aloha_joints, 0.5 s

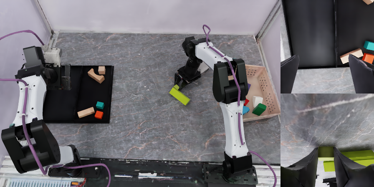R joints 16 139 112 -67 -9 68, 399 -126 13, -11 13 -98, -79 -61 1, 26. L joints 19 75 60 -42 10 16, 300 384 160, 57 0 -82, 0 -100 0, 83. Camera -184 24 955, 50 3 -87, 4 -100 -1
[0.323, 1.317, 1.055, -0.734, 0.177, 0.275, 0.99, 0.283, 2.419, 1.949, -1.175, -0.152, 1.191, 0.31]

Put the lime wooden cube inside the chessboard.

[0.323, 1.317, 1.055, -0.734, 0.177, 0.275, 1.00, 0.325, 2.302, 1.960, -1.195, -0.134, 1.131, 0.00]
